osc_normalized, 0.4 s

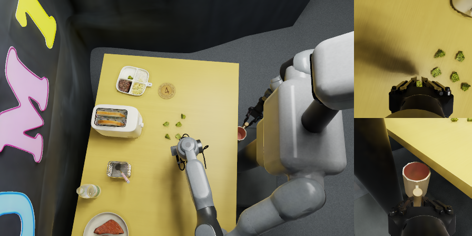R 38 -169 -84, 40 58 -71, 82 -57 0, 22. L 388 2 31, 10 -19 -98, 32 -93 21, 15. Camera 391 251 1391, 3 -28 -96, -100 -9 0

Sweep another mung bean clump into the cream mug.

[0.000, 0.000, 0.000, 0.000, 0.000, 0.000, 1.00, -0.031, -0.009, -0.089, 0.000, 0.006, -0.003, 0.64]
